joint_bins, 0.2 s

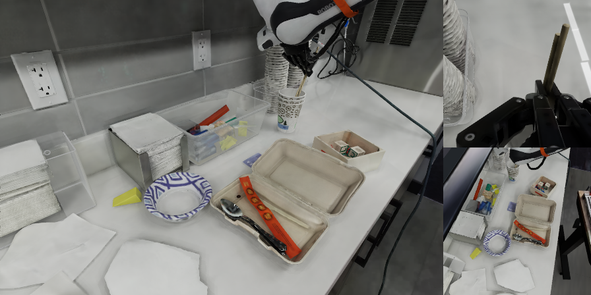R joints -4 29 -15 -86 -36 106 -73, 594 -340 204, -28 -60 -75, -92 38 3, 9. Camera 393 495 431, 45 -71 -54, -84 -54 1

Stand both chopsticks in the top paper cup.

129 129 128 127 127 129 131 0
